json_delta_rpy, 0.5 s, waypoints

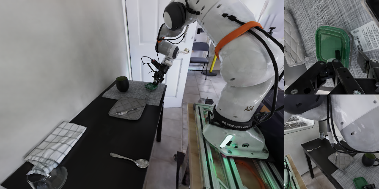R 384 -417 36, 34 62 -70, -34 -61 -71, 32. Camera 212 417 479, 28 -80 -54, -95 -30 -4

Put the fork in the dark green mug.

{"arm": {"position": {"x": -13.8, "y": -9.5, "z": 44.8}, "rotation": {"roll": -2.9, "pitch": -2.6, "yaw": 3.2}, "grip": 1.00}}
